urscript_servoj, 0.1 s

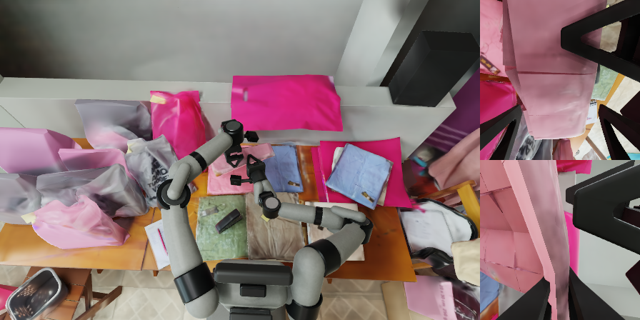R joints -54 44 -74 -134 -30 60 0, 485 17 316, 93 34 -15, 14 4 99, 13. L joints -102 23 -80 -72 26 58 -87, 474 91 332, -13 -5 -99, -93 -34 14, 86. Camera -100 22 1246, 52 3 -85, 5 -100 -1
servoj([-0.9432, 0.7617, -1.2971, -2.3326, -0.5196, 1.0471, 0.0047]) # right
rq_move(217) # right
servoj([-1.7843, 0.4066, -1.3888, -1.2609, 0.4623, 1.0173, -1.5104]) # left
rq_move(10) # left

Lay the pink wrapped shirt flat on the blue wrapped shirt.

rq_move(255) # right
servoj([-1.8528, 0.4145, -1.3957, -1.2377, 0.4454, 0.9999, -1.5900]) # left
rq_move(7) # left
